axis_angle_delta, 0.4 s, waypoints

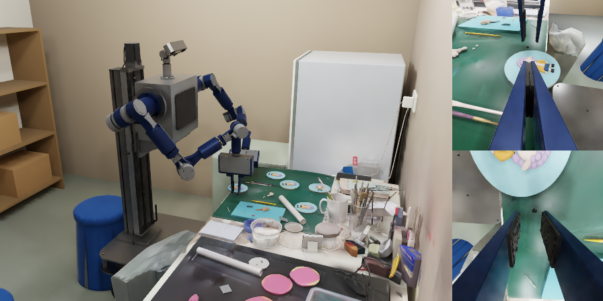R 363 -67 30, 1 0 -100, 100 6 1, 23. L 344 59 39, 17 -89 -43, -98 -18 0, 0. Camera 902 -1676 845, -32 88 -34, 94 34 0

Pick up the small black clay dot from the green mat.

right position: 0.1 0.6 -0.2; rotation: -0.24 0.43 0.87 1.2; gripper: 2.2
left position: 0.2 -0.3 -0.1; rotation: -0.68 0.42 0.60 0.4
